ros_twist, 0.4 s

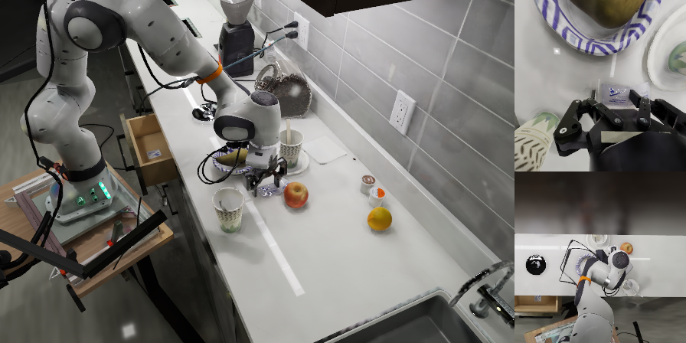R 393 -405 4, 3 -1 -100, 97 -23 3, 78. Camera -191 -1013 876, 49 54 -68, 74 -67 0

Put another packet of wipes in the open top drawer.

twist: {linear: {x: -0.030, y: 0.010, z: -0.001}, angular: {x: 0.00, y: 0.00, z: 0.00}}
gripper: {position: 0.077}
